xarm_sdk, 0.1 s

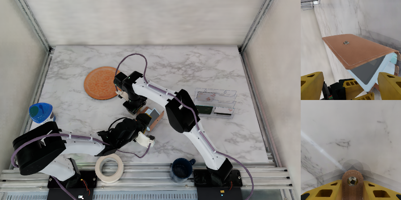R 323 48 15, -1 -1 -100, 75 -66 0, 21. L 226 -5 78, 62 -60 -50, -37 34 -87, 60. Camera -164 -6 944, 51 -2 -86, -1 -100 1
right.set_servo_cartesian([323.2, 48.3, 14.5, 179.9, 0.6, 48.4])
right.set_gripper_position(188)
left.set_servo_cartesian([225.9, -4.6, 77.6, -119.7, -0.7, -133.7])
left.set_gripper_position(546)

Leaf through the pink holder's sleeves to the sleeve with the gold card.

right.set_servo_cartesian([322.2, 48.0, 12.8, 180.3, 0.8, 48.2])
right.set_gripper_position(121)
left.set_servo_cartesian([227.7, -6.8, 81.8, -118.7, -0.9, -133.7])
left.set_gripper_position(549)
